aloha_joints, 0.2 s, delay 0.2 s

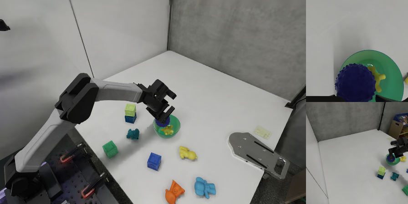R joints -7 145 114 -25 0 0, 573 -74 119, 55 -8 -83, -14 -99 0, 74. Camera 168 -418 741, 52 50 -69, 70 -71 1
[-0.127, 2.529, 1.996, -0.442, 0.003, 0.008, 1.00]

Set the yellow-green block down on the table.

[-0.093, 2.368, 1.963, -0.576, -0.015, -0.034, 1.00]
